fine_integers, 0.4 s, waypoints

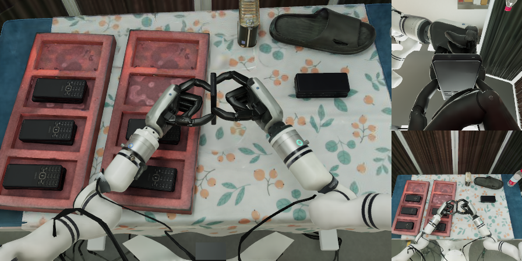R 412 -7 184, 0 85 53, 100 0 0, 54, tips -36 88 123, -51 133 138, -41 82 79, -53 83 61, -69 81 50. L 413 5 158, 0 -87 50, 100 0 -1, 53, tips 35 86 122, 58 130 138, 53 77 89, 60 78 64, 75 77 52. Camera 1 -3 890, 43 5 -90, 2 -100 -4
41211,-723,18397,-7889,-7882,-14188,5409,-3636,8777,12331,-5094,13255,13778,-4137,8175,7870,-5252,8291,6093,-6859,8071,4955,41296,471,15823,8113,8215,-14137,5349,3455,8619,12171,5752,12985,13768,5295,7720,8920,5966,7787,6428,7465,7682,5185

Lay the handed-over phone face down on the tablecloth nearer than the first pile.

41355,-3413,18009,-8896,-8970,-13775,3801,-3637,8776,12331,-5094,13255,13778,-4137,8175,7869,-5251,8291,6093,-6859,8070,4956,41387,1827,15800,8997,9037,-13690,7455,3560,8418,12377,5736,13771,13820,5294,7720,8919,5966,7787,6427,7464,7682,5183
